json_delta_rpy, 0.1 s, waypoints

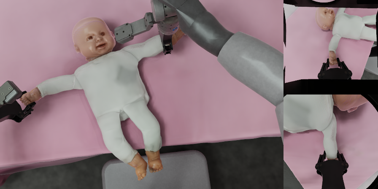R 531 -62 66, 3 -2 -100, 99 10 3, 43. L 403 349 89, 42 -51 -75, -83 -55 -9, 33. Camera 185 51 1018, 20 -3 -98, -13 -99 0

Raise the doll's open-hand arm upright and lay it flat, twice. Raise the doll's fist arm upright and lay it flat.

{"right": {"position": {"x": 21.4, "y": 20.6, "z": 23.0}, "rotation": {"roll": -8.7, "pitch": -1.7, "yaw": 15.8}, "grip": 0.50}, "left": {"position": {"x": 4.7, "y": -16.7, "z": 32.1}, "rotation": {"roll": 0.6, "pitch": -2.0, "yaw": -1.0}, "grip": 0.39}}
